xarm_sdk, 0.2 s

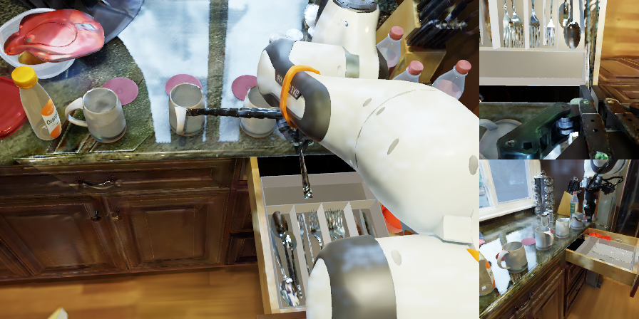R 508 40 334, -8 3 -100, -20 98 4, 7. Camera -27 197 1091, 54 -4 -84, 7 -99 9
arm.set_servo_cartesian([507.6, 39.7, 334.4, 177.5, -4.1, -168.1])
arm.set_gripper_position(67)

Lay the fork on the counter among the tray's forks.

arm.set_servo_cartesian([490.2, 18.2, 320.0, 178.4, -1.8, -168.1])
arm.set_gripper_position(0)
